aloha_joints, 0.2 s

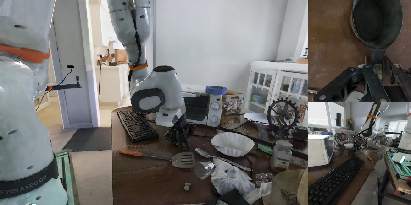R joints -13 17 19 -150 27 190 86, 505 17 33, 35 6 -93, 89 -34 31, 26. Camera 94 -431 393, 49 82 -28, 86 -51 0
[-0.219, 0.299, 0.325, -2.625, 0.467, 3.307, 1.500, 0.29]

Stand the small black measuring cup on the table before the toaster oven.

[-0.242, 0.344, 0.355, -2.571, 0.449, 3.304, 1.492, 0.00]
